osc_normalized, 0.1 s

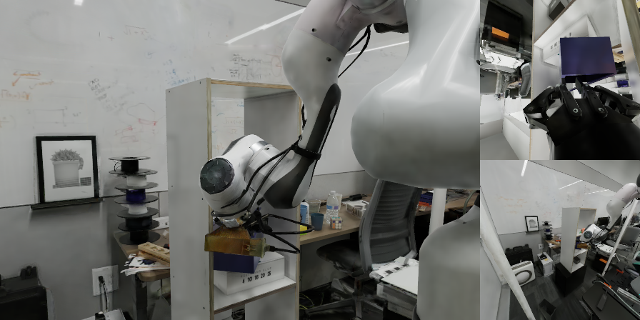R 596 -83 -101, 61 -55 -57, 69 73 2, 30. Camera -154 366 184, 86 -49 -10, -50 -87 0

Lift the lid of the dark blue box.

[0.000, 0.000, 0.000, 0.000, 0.000, 0.000, 0.32]
